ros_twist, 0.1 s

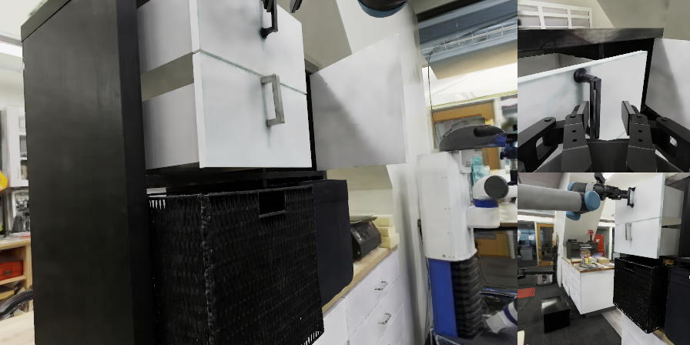R 624 40 688, 68 -72 -17, -73 -69 -1, 37. Camera 376 524 370, 56 -83 4, -83 -56 -7

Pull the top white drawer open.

twist: {linear: {x: -0.137, y: -0.024, z: -0.087}, angular: {x: -0.11, y: -0.13, z: 0.61}}
gripper: {position: 0.035}
